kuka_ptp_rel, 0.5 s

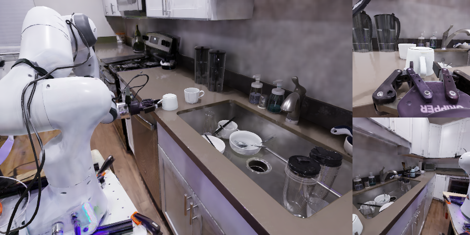R joints 75 55 -15 -104 -89 96 -21, 510 390 33, 92 -38 10, -38 -92 1, 51. Camera -16 -494 471, 52 72 -46, 81 -59 -2

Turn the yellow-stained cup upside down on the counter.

PTP_REL {A1 2.03, A2 -1.50, A3 1.44, A4 -1.04, A5 2.00, A6 -2.04, A7 -0.43}
GRIP(55.0)
